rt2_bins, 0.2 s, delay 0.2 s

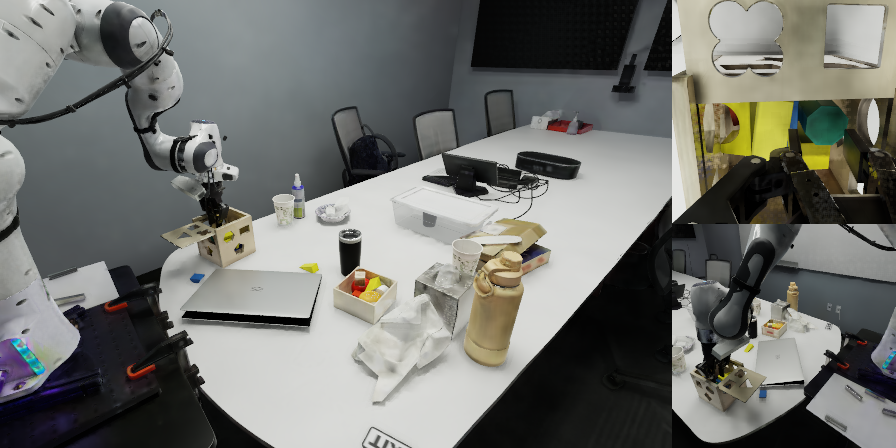R 482 437 120, -3 12 -99, -21 97 12, 37. Camera 128 -653 639, 56 70 -44, 77 -63 -1

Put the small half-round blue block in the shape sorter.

0 129 125 152 128 128 128 146
